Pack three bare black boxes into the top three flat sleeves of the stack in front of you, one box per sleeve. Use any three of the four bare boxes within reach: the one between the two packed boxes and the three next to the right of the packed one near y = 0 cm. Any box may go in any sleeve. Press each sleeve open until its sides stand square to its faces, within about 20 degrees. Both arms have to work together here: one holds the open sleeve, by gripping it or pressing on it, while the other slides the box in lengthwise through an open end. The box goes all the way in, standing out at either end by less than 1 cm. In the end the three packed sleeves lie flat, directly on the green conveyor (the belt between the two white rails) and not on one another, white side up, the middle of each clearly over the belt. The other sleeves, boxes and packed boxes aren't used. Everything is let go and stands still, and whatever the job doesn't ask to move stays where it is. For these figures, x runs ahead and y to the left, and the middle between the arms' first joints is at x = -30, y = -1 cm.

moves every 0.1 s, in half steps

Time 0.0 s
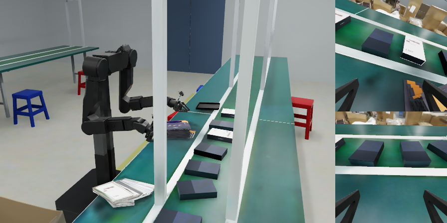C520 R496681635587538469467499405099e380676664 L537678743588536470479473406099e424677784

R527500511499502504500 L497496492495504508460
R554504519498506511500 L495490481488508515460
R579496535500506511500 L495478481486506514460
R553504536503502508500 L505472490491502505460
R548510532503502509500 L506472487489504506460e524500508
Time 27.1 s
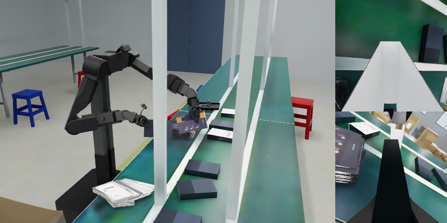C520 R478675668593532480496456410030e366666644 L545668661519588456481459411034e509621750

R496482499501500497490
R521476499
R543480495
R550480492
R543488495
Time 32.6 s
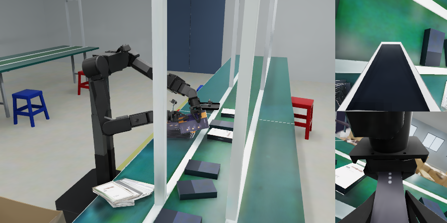C520 R532661667598501481483462409038e413671651 L547668662522587456482460410034e509621750

R502516476498506505460 L484500491
R499516475498506505467 L484502491
R499516475498506505467 L484502491
R499516475498504505467 L484502491
R497518475498504505490 L484502491
R496518476498506505490 L484502491
R493518475498506505490 L484502491499502503527
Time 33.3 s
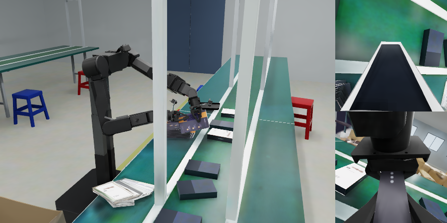C520 R532661667598502481483462409034e413671652 L547668662521587456482460410038e509621751

R489520476498504505490 L484502491499502503527
R489518483 L481486500499502503517
R490516484 L481470511
R491516486 L484444521
R489516487 L494434536
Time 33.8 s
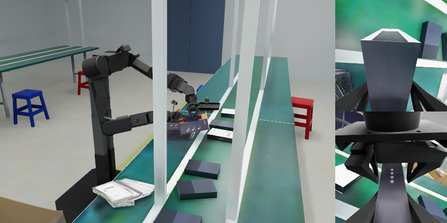C520 R532663666598503479482462409034e413671652 L541664663517588456483459410059e509621752

R491516486 L501430533498500494500
R497516486514500503490 L498430524498502494500
R508514487532500501490 L492436524
R512506491532500499490 L491468546491498499460
R513506502529500498490 L493500564481496500460
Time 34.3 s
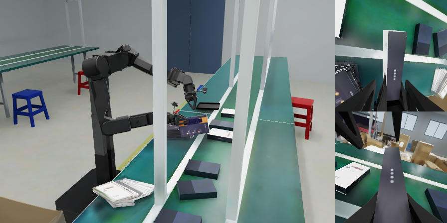C520 R533665662598507481483479404034e413672652 L539649671519586452482455412034e512617762

R516502509526498497490 L489526576481494507460
R517502507527498499490 L484538578483494511476
R517500500527498499490 L484516567479494506495
R517496500526500497490 L490508565478494504500
R520496501526500497490 L488522568479494507500
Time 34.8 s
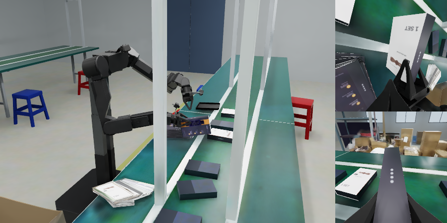C520 R536666662598510484484501401034e414672655 L535656686515579441488442420000e506632782

R521500505526498497490 L489528570479492507500
R520498503525500497490 L491530569481492507500
R522500501526500497490 L491534569483492506500
R523502504528498496490 L495536568481490507500
R523504504526500497490 L494540566483490506500
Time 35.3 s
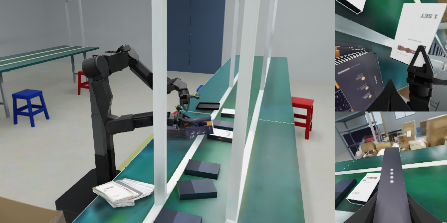C520 R540668662599511488485527405034e417673659 L531665702513567427496426432000e491646801

R522504503527500499490 L496546565483490506500
R525506506527500499490 L495546563481492507500
R525504504525500497490 L498550565486490507500
R525506506526500497490e522494503 L499556566486490509500e428530543
R525508504529500498490e523492500 L501556568484490510500e429528539
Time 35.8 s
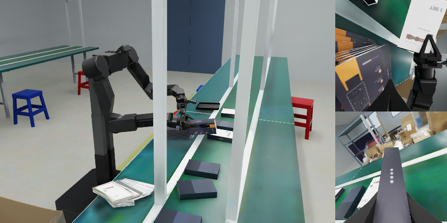C520 R545670661599512490485550415034e421672662 L527674714512552416501415447000e475654813

R525508506523498500490 L501562568487488511500
R530512506529498498490 L504544545496490508500
R536516504537502497490 L512520528501492504500
R538518505539502496490 L514500510
R537522508540502498490e534488505 L514498510
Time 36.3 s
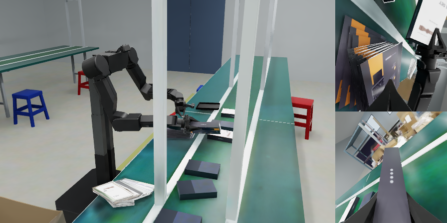C520 R552673660599512492486574434034e427670664 L525681720512549414507413451000e466657817

R536524504540504498490e533486499 L512500510
R534524505533502499490 L512500510
R532528507536502500490 L509500507
R531530508540504498490 L508500505
R531528510540504498490 L506498504
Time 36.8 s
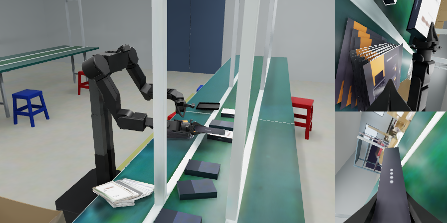C520 R559680659599512492486592464034e434667666 L526681721513550414508413451000e466657817

R531530508540506498490e535482502 L505498502
R529526509535506498490e533482497
R524524513523500500490
R518522515522500501490
R512512515515500501490
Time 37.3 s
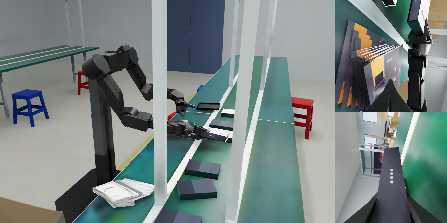C520 R563685658599513489486598488034e440664666 L527681721513550414508413451000e467657817

R512506517515500499490
R516502514516502496490e518486491
R517504513516500496490e523484487
R518506519508494499490
R512512504513500500490
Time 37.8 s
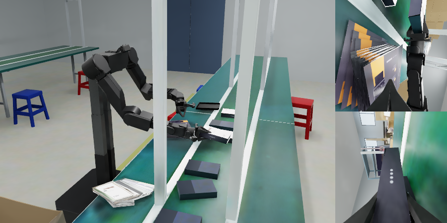C520 R566688659599513489487599503034e443662665 L527681721513550414508413451000e467657817

R508506505508500499490
R505502502
R505494507
R505492509
R507490508
R507490508
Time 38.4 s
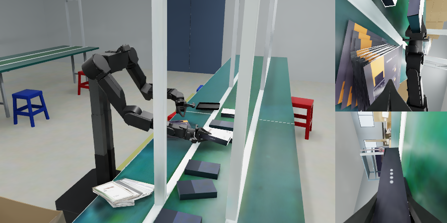C520 R566689658598514489486599505034e444661665 L527681721513550414508413451000e467657817

R505492507
R503496508
R501498508
R501500504
hold
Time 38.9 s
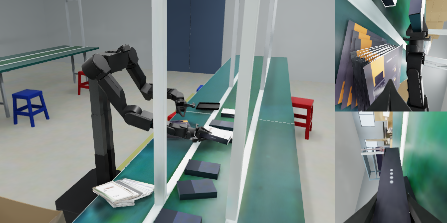C520 R566688659599513489487599505034e445661665 L527681721513550414508413451000e467657817

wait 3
R497502486500506500490 L503524501
R495504474500512500490 L505550502
R497528480502510506490 L499560504
R501552491505502513490 L493550498504500505500
R501556497505500513490 L485530493
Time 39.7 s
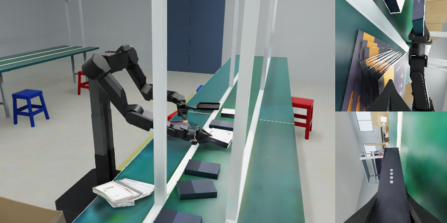C520 R567693656597517485485598508034e447659664 L530687722515549414507413452000e466657816

R497550499503500509490 L485520493
R496538499503500508490 L483514506
R497524499 L482512515
R503498497501500502515 L480514526
R505486496502500506515 L484510533
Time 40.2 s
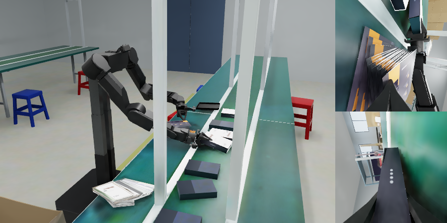C520 R567698656596522485479597510039e450656663 L529689724514549414507413451000e465657818

R510482492508502516533e497500486 L488508536
R515478488513502523523e508490480 L487506534
R520482491506494528532 L486492526
R523480468510500528522 L487476517
R511484473511500530524 L490466519492498496500
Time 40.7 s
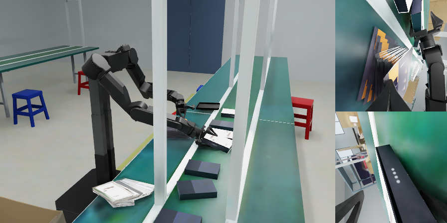C520 R571696657587548491455586523089e454652661 L528686730515549414508413452000e462655822

R490500478515502535514 L491464522483494495500
R474510486510502528508 L487480534482490498530
R469508490507504519500 L490486536483490495530e446512515
R466504493503504509500 L490488538483490495522e447512513
R460508500e457538494 L491490535482490496505
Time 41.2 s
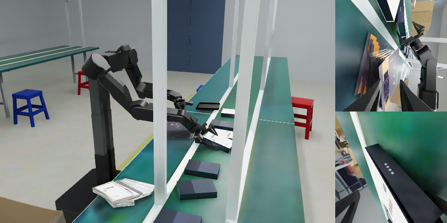C520 R568695658577564496440574530099e456650661 L528681738524536410507407465028e454656826

R455514506e453540494 L487500517489494500500
R454510497492498501500 L489508506
R462494495493500498500 L492502496
R467486497 L494500496
R472476499 L492500495
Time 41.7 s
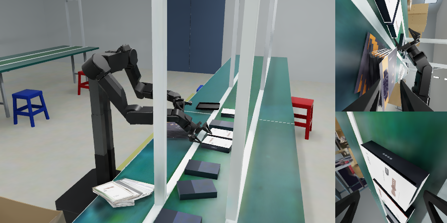C520 R559693661577564495441574532099e447658661 L527680740526531409507405470029e450657827

R474470499 L494500496
R468474471485490501500e475506454 L493502498
R462482443474482503500e468500422 L496504499
R463504433472488504500 L496502499
R461506433474488505500
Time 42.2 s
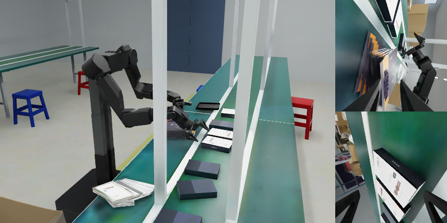C520 R554686653577564494438577518099e442659652 L527680740526531409508405470029e450657827

R456504450470480506500
R467504461476486504500
R461504440474488505500
R455504442470480506500
R465504451476486504500
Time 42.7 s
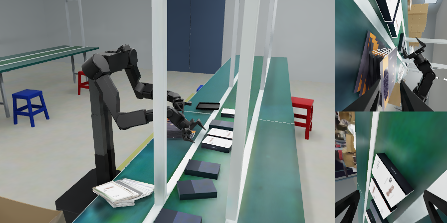C520 R548683646577563495437577495099e438656640 L526680740526531409508405470029e450657827

R461504440474488505500
R459502445470482506500
R465502457475486507500
R465502438474488505500
R466496440470480505500
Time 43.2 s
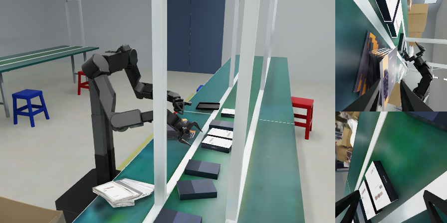C520 R542682634577564493437573474099e432652628 L526680740526531409508405470029e450657827

R469502450476488504500
R470508434474490505500e472478459
R471510438470480506500
R467522427467478510500
R465524398463482509500
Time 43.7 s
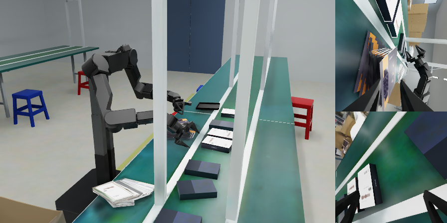C520 R537679621579561492445563445099e426643616 L526680740526531409508405470029e450657827

R473524427476492509500
R472532434476492511500
R475532432471484508500
R475530437478492510500
R467530414476494511500
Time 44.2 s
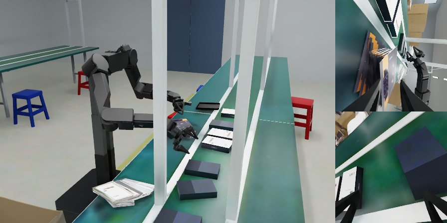C520 R535681608579561490452550428099e423636609 L526680740526531409508405470029e450657827

R471528419469484509500e482478479
R471530432478494510500e484488485
R469534426482496509500
R475528430477488506500
R470530424476494509500
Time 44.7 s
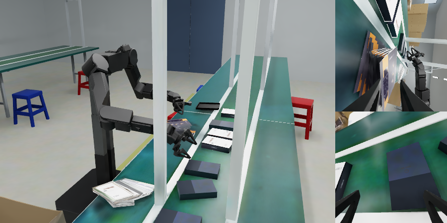C520 R534684597579560490463535414099e422633606 L526680740526531409508405470029e450657827

R473540431483500511500
R481544454488500509500
R488544466492500507500
R490540478494498506500
R493536488494498506500
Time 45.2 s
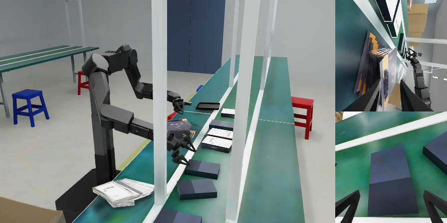C520 R533688588578561487463529411099e423631605 L526680740526531409508405470029e450657827

R493534488494498506500
R493532486494500506500
R493532486496500506500
R491530488495498504500
R490528491495500504500
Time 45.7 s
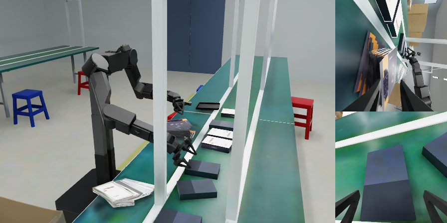C520 R534691587579560487465527410099e426631607 L526680740526531409508405470029e450657827

R487524494496502506500
R489520498498500505500
R490518502
R489518500
R489518498498500505500
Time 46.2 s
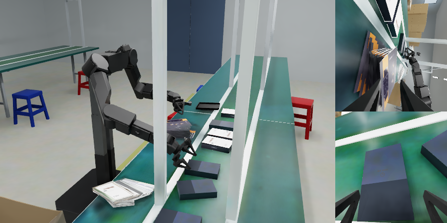C520 R533693586578561487465526410099e427631607 L526680740526531409508405470029e450657827

R491514499
R493510498
R496506499
R497506499
R497504499
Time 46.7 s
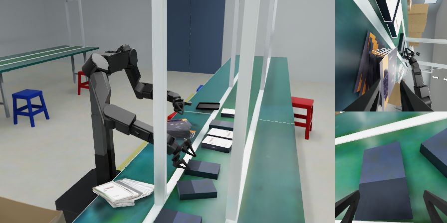C520 R533693586577562486464525410099e427631607 L526680740526531409508405470029e450657827

hold
hold
hold
Re490526512
Re482552528
R504496505509506495500e482566538
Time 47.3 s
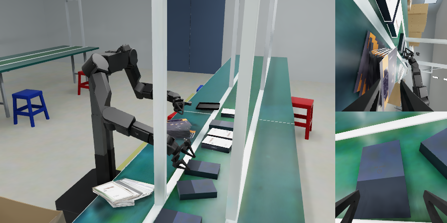C520 R532694586577562486466522409099e425636610 L526680740526531409508405470029e449657827

R504496501505504496500e488562545
R501496496e492564550
R490512497505504502500e496568559
R482526502505502507500e498574571
R484524504502500506500
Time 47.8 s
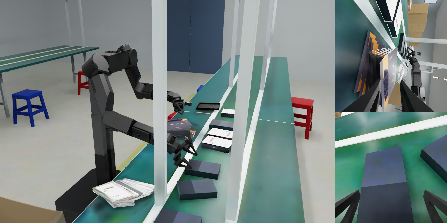C520 R535691586579559486465524409099e425645616 L526680740526531409508405470029e449657827

R485518501
R482520498500500506500e499544545
R482520498500500506500e499544545
R485520501504502505500
R484526504505502507500
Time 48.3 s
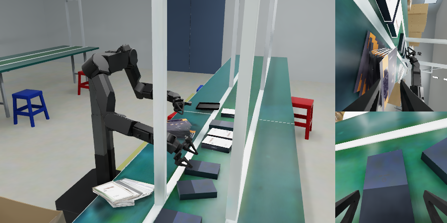C520 R535690586580558486466525409099e425648619 L526680740526531409508405470029e449657827

R478528499502500510500
R484520497500502506500
R493508498
hold
hold
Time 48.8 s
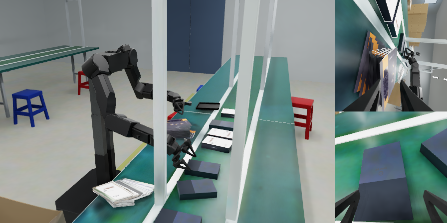C520 R533694586578561486464524410099e425650621 L526680740526531409508405470029e449657827

R497498497
hold
hold
hold
hold
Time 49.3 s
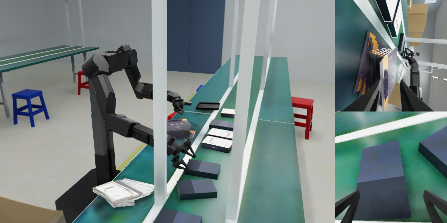C520 R532694585577562485464524410099e424650622 L526680740526531409508405470029e450657827

hold
R501518508504498499500 L500494483512502504493
R500536513508496497500 L502488463522502507493
R501540521506500500500 L501482434523506500486
R503530525505502502500 L505486420525508497487
R508506523 L498496441513508502489
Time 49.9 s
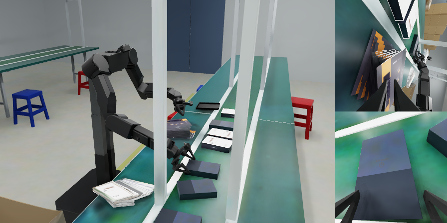C520 R533700590578562489465527410099e425651624 L527682731524550417514413452008e458657823

R509500524 L494492466500506500493
R510498526 L500496494502502499495
R510500528494500502500
R510502526491498503500
R505506526490496502500 L497502497
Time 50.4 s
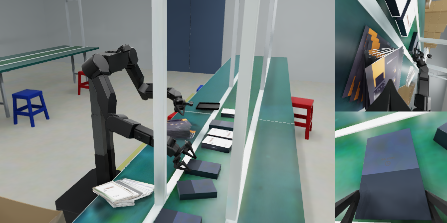C520 R534700593577562485464524410099e426654626 L526681728522550416514413452000e460657821

R500516523489496504500
R491530529493496505500
R488536532
R484542533
R482548538
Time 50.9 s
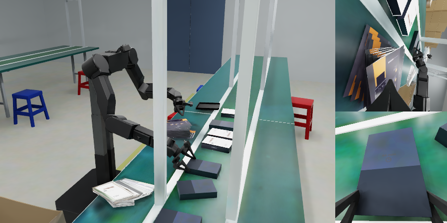C520 R533702596579559482464520409099e424656628 L526681728522550416514414451000e460657821

R483548536502496506494
R484548533503496508494
R484546533500496511495
R484544533496496512500
R486540537492496513500
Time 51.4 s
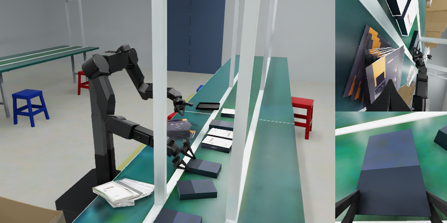C520 R534701596579558478463516408097e423657629 L526681728522550416514414451000e461657821

R486540537490494514500
R487538541488494515506
R487538541485494516500
R488536543484494514500
R486538543486496514500
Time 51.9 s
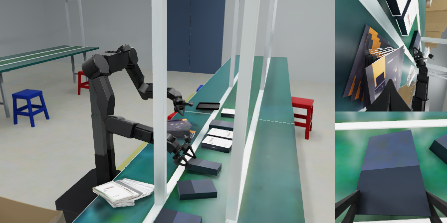C520 R534699598576557468462500408096e423658630 L526681728522550416513414451000e461657821

R486538543486494514490
R487536541484494514490
R488536543480494516494
R489538546481494518500
R490538548481494518500
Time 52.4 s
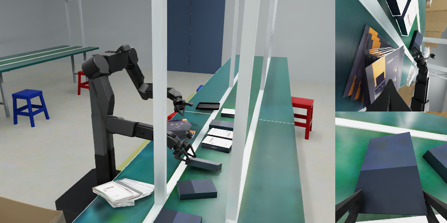C520 R534696600573553457461480410089e424659632 L526681728522550416513414451000e461657821

R490540548480494516500
R492538548478494516493
R492536548476494517493
R492536550476494517493
R494538549475494520495
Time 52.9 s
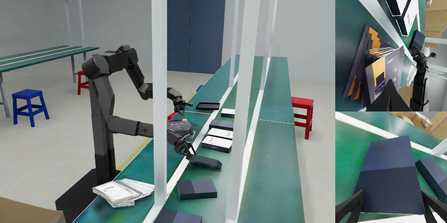C520 R535693603570546445462458417085e426659634 L526681728522550416513414451000e461657821

R496536548473494520490
R497534546471494519491
R499536543470494522494
R498538541470496522500
R500534540468496522493
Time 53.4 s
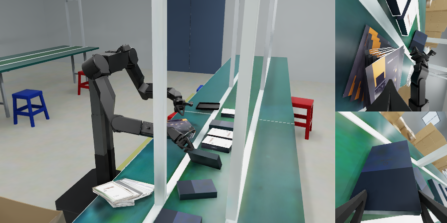C520 R537690610566531432468430436076e431659638 L526681728522550416513414451000e461657821

R499532539468498522493
R500532536468498522495
R500534534466498523500
R501530533479498518500
R503526533490498514500
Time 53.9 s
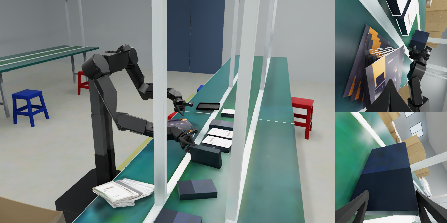C520 R539689617563520425475413457071e437657641 L526681728522550416513414451000e461657821

R505518537510498505500
R509512542527498499500
R511488526535498490500
R510470505532500484500
R503472490517500488500
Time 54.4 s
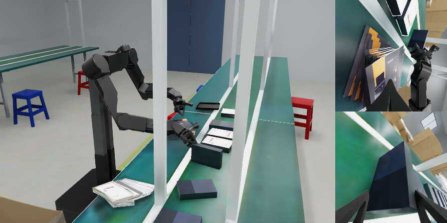C520 R543687623565532431471426439070e437658643 L526681728522550416513414451000e461657821

R500478483516500486510
R494490472525502480510
R489496459527504480526
R490500455527504480521
R491502457527504480512
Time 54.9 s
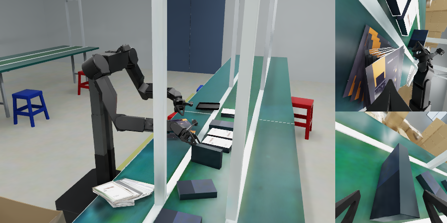C520 R544685621571535439461447424097e434660643 L526681728522550416513414451000e461657821

R489506464527504480500
R490510472527504480500
R492512477527504480500
R495508485515502488500
R496508489517502488500
